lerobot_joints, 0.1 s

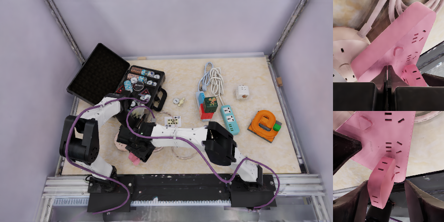R joints 77 129 110 -58 12 109, 120 189 87, 23 19 -95, -52 -80 -29, 53. L joints -14 92 57 -60 19 15, 190 209 69, -19 -31 -93, -44 -82 36, 0. Camera -173 22 982, 49 3 -87, 0 -100 -4
{"right_j1.pos": 76.8, "right_j2.pos": 128.6, "right_j3.pos": 110.5, "right_j4.pos": -58.0, "right_j5.pos": 11.8, "right_j6.pos": 108.6, "right_grip.pos": 61, "left_j1.pos": -14.1, "left_j2.pos": 92.3, "left_j3.pos": 56.9, "left_j4.pos": -60.3, "left_j5.pos": 19.4, "left_j6.pos": 15.4, "left_grip.pos": 0}

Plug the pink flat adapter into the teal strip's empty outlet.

{"right_j1.pos": 76.1, "right_j2.pos": 129.0, "right_j3.pos": 109.4, "right_j4.pos": -56.6, "right_j5.pos": 10.0, "right_j6.pos": 107.3, "right_grip.pos": 62, "left_j1.pos": -14.2, "left_j2.pos": 94.9, "left_j3.pos": 54.9, "left_j4.pos": -53.9, "left_j5.pos": 15.0, "left_j6.pos": 17.4, "left_grip.pos": 0}
